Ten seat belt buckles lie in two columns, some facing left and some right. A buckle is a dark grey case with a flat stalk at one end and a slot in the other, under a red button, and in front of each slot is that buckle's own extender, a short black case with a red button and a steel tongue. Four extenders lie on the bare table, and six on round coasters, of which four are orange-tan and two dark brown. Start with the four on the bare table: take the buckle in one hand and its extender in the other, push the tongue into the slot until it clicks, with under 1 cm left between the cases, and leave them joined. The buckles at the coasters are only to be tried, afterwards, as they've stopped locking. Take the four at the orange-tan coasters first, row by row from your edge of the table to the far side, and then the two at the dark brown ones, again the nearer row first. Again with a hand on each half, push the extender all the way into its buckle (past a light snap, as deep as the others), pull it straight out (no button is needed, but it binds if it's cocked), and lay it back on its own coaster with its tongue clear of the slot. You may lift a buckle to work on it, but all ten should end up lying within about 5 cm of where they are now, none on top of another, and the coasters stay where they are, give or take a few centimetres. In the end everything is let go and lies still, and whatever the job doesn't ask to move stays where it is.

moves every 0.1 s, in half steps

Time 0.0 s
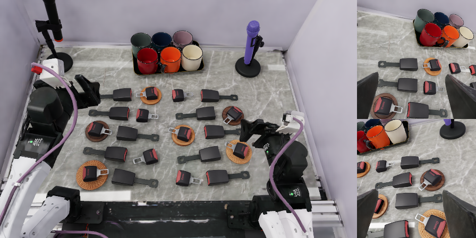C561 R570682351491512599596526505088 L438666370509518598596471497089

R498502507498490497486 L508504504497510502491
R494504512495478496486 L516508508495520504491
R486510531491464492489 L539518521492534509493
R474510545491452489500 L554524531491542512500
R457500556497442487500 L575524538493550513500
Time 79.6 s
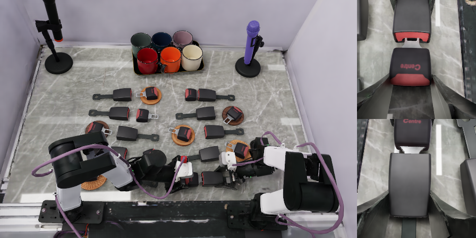C561 R545737322412546494494500600049 L522737320591541505506500400051

R500500500502500499460 L499502498500498503460
R500500500500500500460 L499502498500498503460
R500500500499500498460 L499502498500498503460
R506488501 L500490500
R510476500 L502478499498502501490
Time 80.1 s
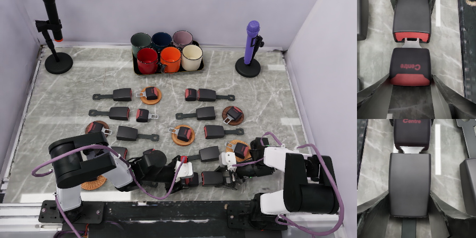C561 R545737321412547495494500600049 L522737320591541506506500400051

R510450500 L502452499
R507424502 L501426502
R498410501497500502490 L501408504497502500490
R493406498490502503490 L499404506494502499490
R481420492476502506490 L489416506483504501490
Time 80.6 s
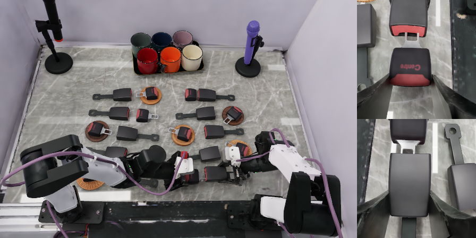C561 R546725323413549496494498600049 L521726319591542506507499400051

R471428492465504507490 L480428503472506504490
R461434495459504509490 L471432505464508503490
R456432496455508510490 L467432503460510503490
R453430498453510511490 L467428500458512502490
R453430501451510512490 L465426497457512500490
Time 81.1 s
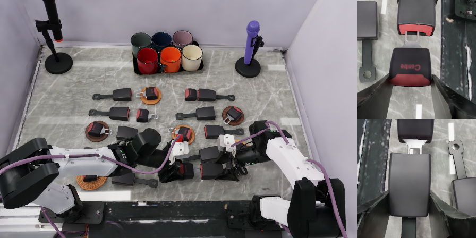C561 R540716322413547488495516599049 L515717322589545497507480402051

R452430500450510514490 L464426495457512500490
R452432500449510512490 L462426494457512500490
R450432498450510514490 L462428494457512500490
R450432501451510512490 L461426495458512497490
R448432502453510514490 L459428496458512497490
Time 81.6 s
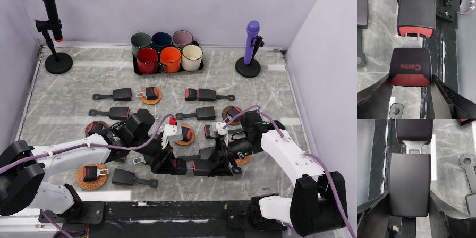C561 R533708322411542480499540591049 L509708322587546484506457410051

R448432505453510514490 L458428497458510497490
R448432505453508514490 L458428497459510496490
R448434505454508515490 L458430497459510496490
R448434505454506515490 L456434496458510497490
R448436505455506514490 L456436496458512497490
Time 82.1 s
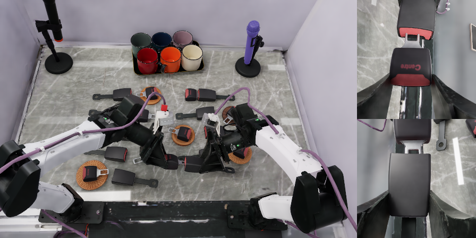C561 R526701322409534476502562578049 L501700323586543472507436423051

R449440506457506513490 L458438497459512496490
R449442506458506515490 L458442497462512494490
R458446505465504514490 L466446496470512490490
R467452503473502514490 L474452492476510488490
R477462500483498513490 L484460489483510488490
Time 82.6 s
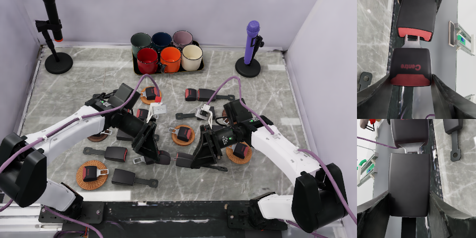C561 R519696323407528475505577564049 L496695325584539463508423436051

R486470498490496513490 L489464489489508489490
R490474497495496514490 L494466492493506488490
R492476499498496514490 L495470494493506488490
R492478499500496513490 L495470494493506488490
R492478499501494512490 L495470494493506488490
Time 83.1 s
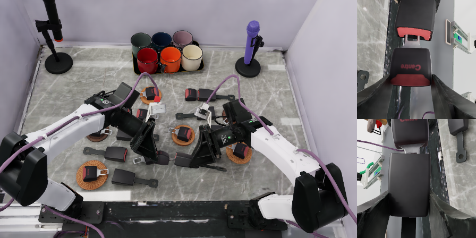C561 R518695322407525474504580560049 L495694324584538461506422438051

R493480501503494510490 L497472492494504489490
R496486501503496508490 L499478493495504491490
R497490502 L502486496497502492490
R498494504 L502488499
R498496504 L501494502
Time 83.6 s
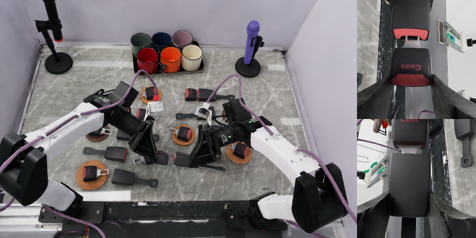C561 R518693322406521472499580560049 L494691323585533458502420440051

R498498504
R498498504
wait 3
R494498502 L502496506504502499490
R488494504504498502490 L503492510506502498490
R488494507507498502490 L506490511508504497490
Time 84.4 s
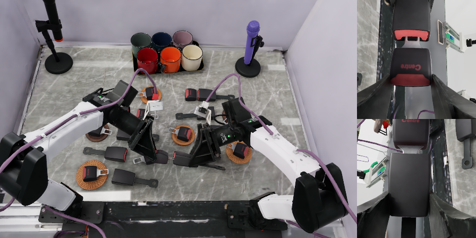C561 R517692322406520471498579561049 L494690324585533459502420440051

R489494509508498504490 L510492510508504494490
R489492511512498506490 L519492508510508490490
R484488512517496509490 L526488510515510483490
R479480516525494513490 L534482512518512478490
R473474518532492518490 L544476511522516470490
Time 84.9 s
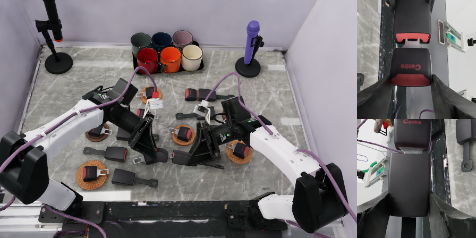C561 R516691323406520471497579562049 L494689324585533459501421439051

R470470520536490520490 L549472510526518468490
R469466522540488522490 L553468510527518464490
R469466519539488521490 L551468511527518464490
R474470515532490518490 L546470507523518467490
R500500500500500500490 L500500500500500500490
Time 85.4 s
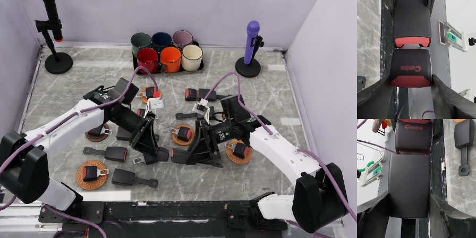C561 R515690323406519471495576565049 L495689325585532458499422437051

R500500500 L500500500500500500490
hold
L502500496
R504504499506500501490 L508504497504502499490
R510508500510498500490 L513510497509500498490
R524522499522498498490 L526522495522500496490
R539536498530498497490 L541536494534498494490
R550552496538498493490 L552552492544498494490
R556560497545498493490 L560560496549496495490
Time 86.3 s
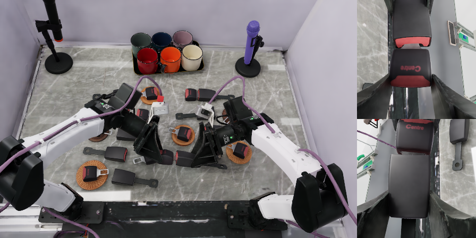C561 R520693322407523472495568573049 L499692324586535463496431427051

R558564500552498492490 L563564497549494495490
R560568499555496493490 L563568497549492495490
R560570496556494494490 L564570494549492495490
R559570495558494496490 L562570492548492493490
R559570495558494496490 L562570492548492493490
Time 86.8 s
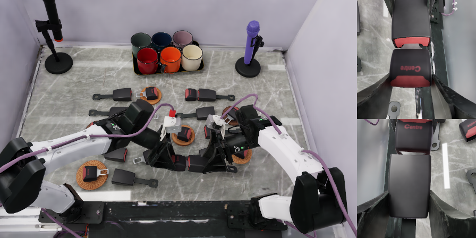C561 R530704323409535479497546589049 L510703323588541476496456410051

R559572495558492496490 L562572492547492492490
R559576495556492494490 L564576494547494492490
R559576495555492493490 L562578492549494492490
R555576493554492494490 L559578492551496491490
R555572493554492494490 L557574492551496491490
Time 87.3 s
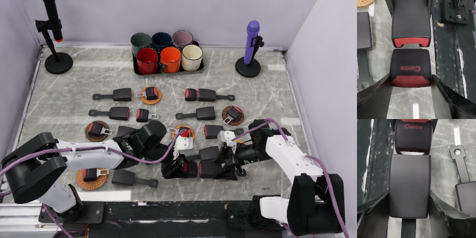C561 R540716322411543489497520598049 L520716322589544489498480402051

R542570493546492497490 L545572493543496490490
R531568494537492499490 L534570494534496492490
R515566493526492500490 L518568494524498494490
R506560495516494501490 L508560494516498495490
R502552493510496503490 L504550492512500496490
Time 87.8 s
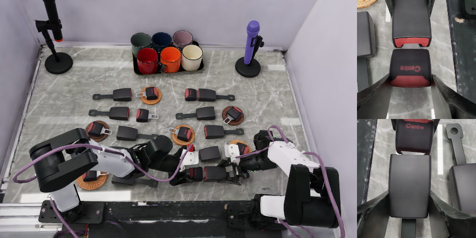C561 R545728323412547494494502600049 L525728322590543496499494400051

R500542490505498504490 L501542492511500494490
R500536487 L501536489509500495490
R499532486 L500530487509502495490
R498526484 L500524487508502497490
R499526483 L499524486508502497490
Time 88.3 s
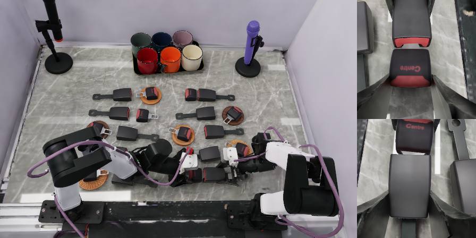C561 R546733324412548494493499600049 L525734323591542498500495400051

R498524481 L501524484508502497490
R498522481 L501520484508502497490
R498518481 L501516484506502498490
R498514478 L499512483506504498490
R498512478495502504490 L499510483506504498490
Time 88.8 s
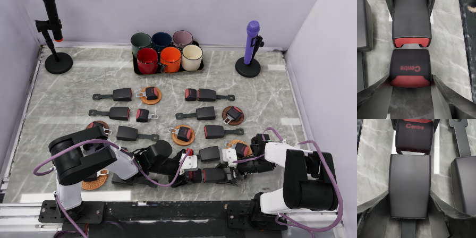C561 R546736324412548494493498600049 L526736323590543498500496400051

R498510478495502504490 L499508483505504496490
R498508478495502504490 L499508483505504496490
R498508478495502504490 L499506483505504496490
R498506478494502505490 L499506483505504496490
R500504480495502504490 L499504483505504496490
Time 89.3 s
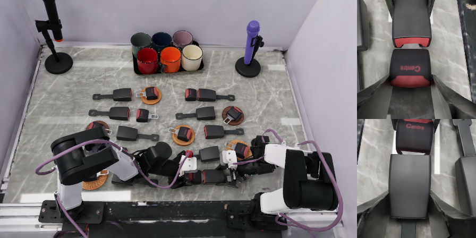C561 R546736323412547495493499600049 L525737322591542498499497400051

R499502488497500502533 L500500490505502496530
R498502491497500502533 L501500494502500499530
R499500493498500501531 L500500497500500500528
R503504490 L493508511499494506500
R504506489494500495500 L489512519499492506500
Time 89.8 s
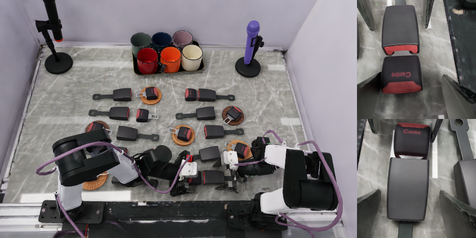C561 R545736323410544496494497600080 L527736319592538494494499400079

R504508489494500495500 L489512516499492506500
R504506489494500495500 L490512513499492506500
R505506491494500495500 L490512513499492506500
R504506492494500495500 L491512512499494506500
R504504495496500495500 L495508509499496506500
R503504498 L496506505
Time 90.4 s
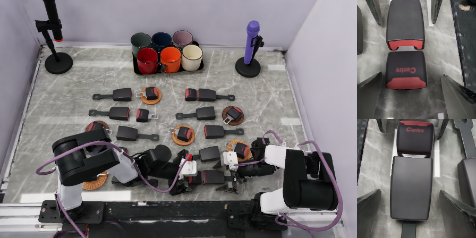C561 R545736322411545495494499600080 L526737320591541497497498400079

R503502498
hold
L503496500
L503494500
L504494502
L504494502
L503494500
L504494499
L504494499
R498472501 L504462499
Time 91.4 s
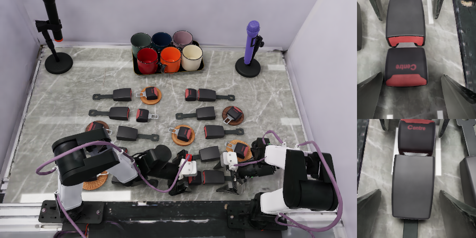C561 R546736322411546494494500600080 L525738320591542497498498400079

R498444501 L504430499
R498418501 L506400501
R500404503 L510378503
R489420499492496503500 L496404505
R481438495488494504500 L475440504498502507500
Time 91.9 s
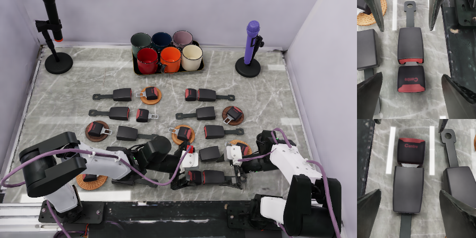C561 R546723323412547497494495600080 L526720321592538498498501400079

R458456502488490504500 L445478510495502514500
R439464512491490505500 L424492516495504514500
R440470521496492505500 L432492510497506510500
R437470539501498507494 L422500504496508508485
R432470550503500510494 L415514498493512511485
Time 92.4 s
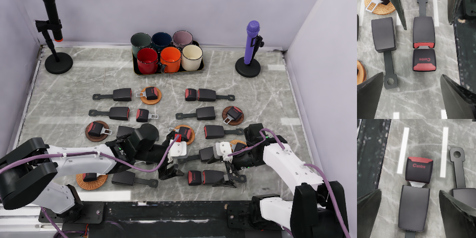C561 R537720322413548486486503599078 L515714327591541501500501400071

R425468553506498511495 L408522498494512512488
R418466554506496511500 L404518501493512511500
R416468558506496511500 L407518494495514509500
R417470559507496509500 L408520493492516509500
R417472559510496510500 L406524489492516509500
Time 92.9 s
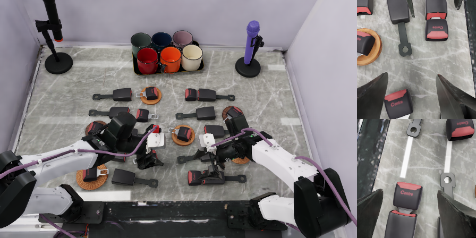C561 R525718326413545481481506598075 L498714334589545502501503400065

R415474560510496510500 L406526487492518509500
R416476558512496509500 L409526484491518507500
R413478557512496509500 L411524483491518507500
R413480557513494510500 L415520485489520506500
R413480554513494510500 L420512488491520502500
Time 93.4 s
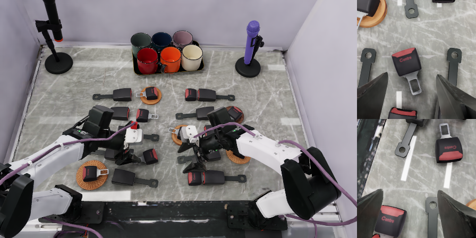C561 R512718331413544476477507597075 L479718339586551501500501400065

R413482554513494510500 L424504493494520499500
R411484551515494509500 L425508492493518498500
R412484550513494510500 L427508488493518498500
R418490548513494510500 L436508486492518496500
R427494543513494510500 L449504484492518493500
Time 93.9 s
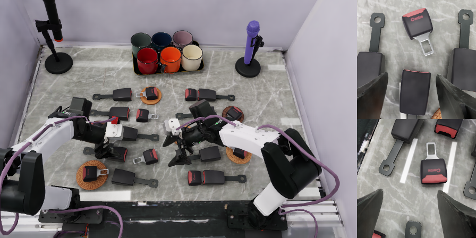C561 R500719337414543472472507596075 L462722344583555499497502400065

R435496537513496510500 L463502481494516492500
R443496531513496510500 L475498481493514491500
R449492529513496510500 L484496482493510491500
R456488529513496510500 L493492485493508491500
R461490528513496510500 L496494485491504492500
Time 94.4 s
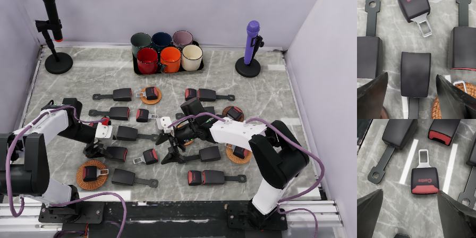C561 R494721340414543471471507595075 L455724344583555494491503400065

R463494524513496510500 L497494487492504493500
R463498521513496510500 L494498489491502495500
R462500519513494510500 L494500489491502495500
R463498521513494510500 L493502491489502496500
R464494523513494510500 L496500488489502496500
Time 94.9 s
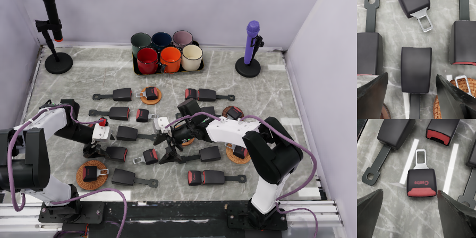C561 R492724340415543470470507595075 L453725344583555494490504401065

R467488520514496512500 L499496488489502496500
R471484518514496512500 L502494486489500496500
R471482515514496512500 L503492485488500497500
R473484514513496510500 L503492485488500497500
R474484512513496510500 L503492485488500497500
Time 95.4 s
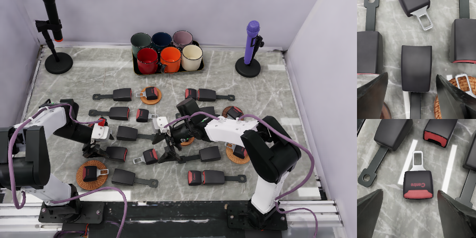C561 R491724341414542470469505595075 L453725344584554493490504401065

R477486513510496510500 L505494486489500496500
R483490511508498507500 L504496489490500497500
R492494509504498505500 L504498492493500498500
R497498502 L503496498
L503496500
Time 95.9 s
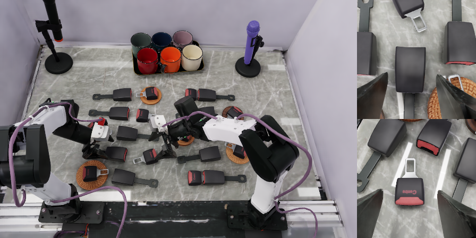C561 R488722343413540471468500595075 L453725343584554490489499401065

hold
R502500496
R502500496
hold
hold
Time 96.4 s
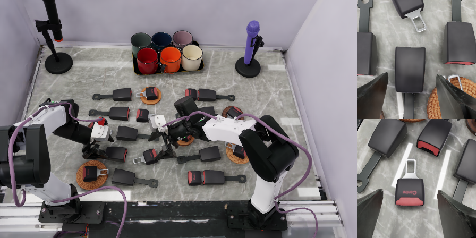C561 R488722343413540470467500595075 L453725343584554490489498401065

hold
hold
R503518498 L501516504503502498500
R505536496498500497500 L498532507
R505552496 L498548507
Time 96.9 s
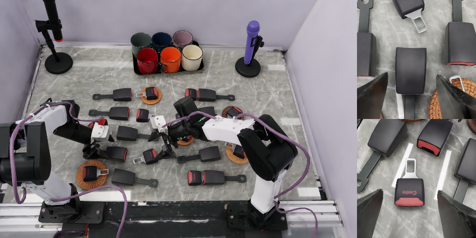C561 R488724343413540470467500594075 L454726343584553489489498401065

R506562495 L498556504
R506558495 L497556500
R506552495 L498556494
R503540498 L498548494
R503534498 L498542494
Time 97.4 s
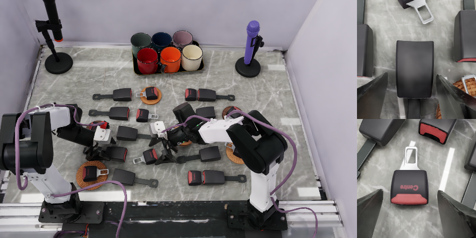C561 R488733343414541469467502594075 L454734345584552490488499401065

R503526498 L497532492
R505520496 L497526490
R506514495 L497518487
R508512494 L497516487
R508512494 L497514487
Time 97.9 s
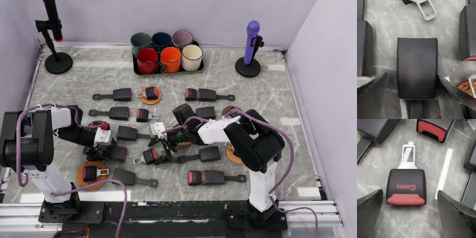C561 R488735343414540470467500594075 L454737345584553490488501401065

R509512493 L497514487
R509512493 L497512487
R508510494 L498506491
R503506498500500497460 L499502496501502502460
R500502500502500499460 L499500498501502502460
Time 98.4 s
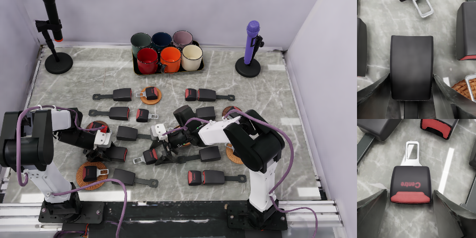C561 R489736342414540469467501594057 L453738344585552490489500401051

R500502500502500499460 L499500498501502502460
R501502502500500500460 L499500498501502502460
R501502502500500500460 L500500500501502502460
R501502502500500500460 L499500498500502503460
R493482508504500502490 L499484498
R487462515508500507490 L499468498
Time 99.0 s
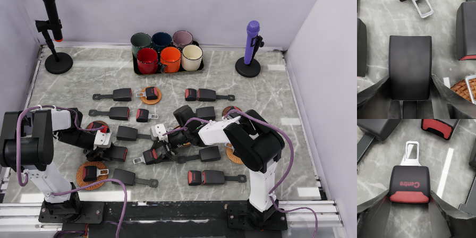C561 R489736342414540469466501594051 L453738343584553490488500401049

R488442514508500507490 L499452498
R489422516508502507490 L501436502
R465406520508516507490 L485440507502484499490
R443398524509528508490 L472450509502472499490
R444416523506528508490 L474464505499472498490
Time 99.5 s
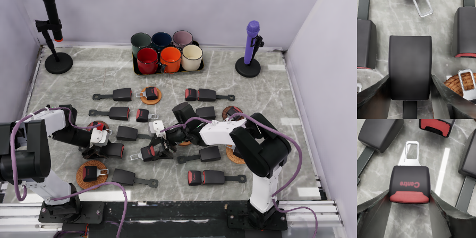C561 R485729343412541474471499596051 L450731344584554497494504400049

R438442525503534508490 L473484498492468496490
R443464531502538506490 L479498493489468496490
R444472533503540508490 L476504496491466495490
R457478526503532508490 L482498503496474495490
R476492518501522504490 L493490511499484496490
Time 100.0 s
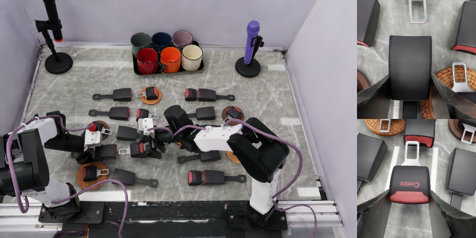C561 R477725344409540488486498599051 L445732342583555508510501400049

R491502517498516501490 L500488513501490494490
R498504514498512501490 L505488509501492494490
R499506508498508501490 L503488508499494496490
R499506506498508501490 L505488506498494494490
R498504507498506501490 L505488506501494494490
